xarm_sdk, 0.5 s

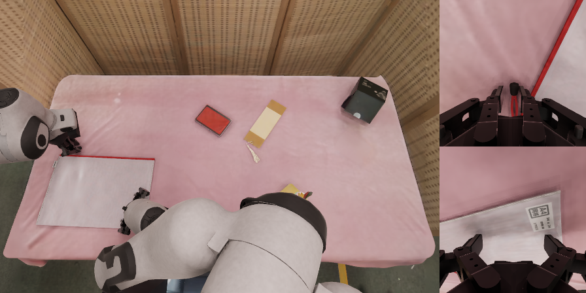R 321 270 17, 18 48 -86, -95 32 -1, 85. L 530 507 22, 0 1 -100, -93 -38 0, 22. Camera 237 -19 870, 35 0 -94, 4 -100 2
right.set_servo_cartesian([320.5, 269.8, 16.9, -179.1, 30.9, -108.5])
right.set_gripper_position(850)
left.set_servo_cartesian([530.2, 506.6, 22.3, 179.9, 0.6, -67.7])
left.set_gripper_position(223)

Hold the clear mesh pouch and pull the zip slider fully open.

right.set_servo_cartesian([324.5, 208.4, 57.8, -179.8, 29.8, -108.8])
left.set_servo_cartesian([530.2, 508.9, 149.7, 179.9, -0.4, -68.5])
left.set_gripper_position(846)
